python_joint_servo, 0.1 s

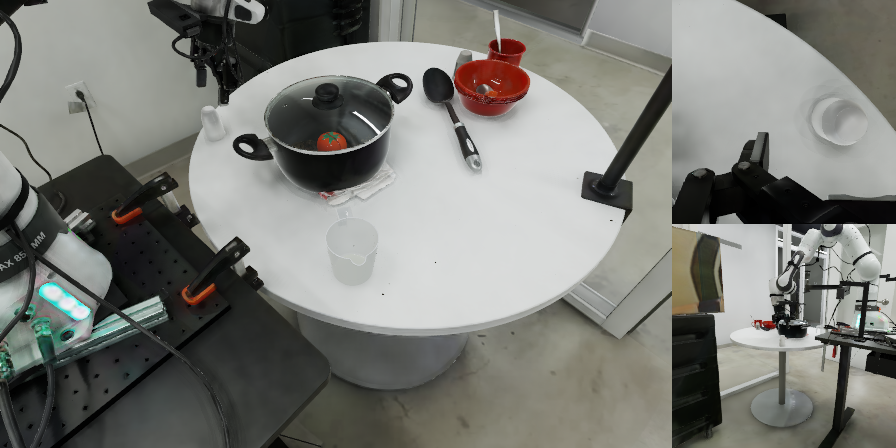R joints 13 33 15 -123 3 140 29, 421 269 105, -31 6 -95, 10 99 3, 88. Camera 59 -467 582, 45 47 -76, 69 -72 -4
arm.servo_j([0.225, 0.573, 0.259, -2.140, 0.054, 2.438, 0.510])
arm.gripper.move(0.088)

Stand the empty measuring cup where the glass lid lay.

arm.servo_j([0.150, 0.381, 0.261, -2.311, 0.012, 2.419, 0.332])
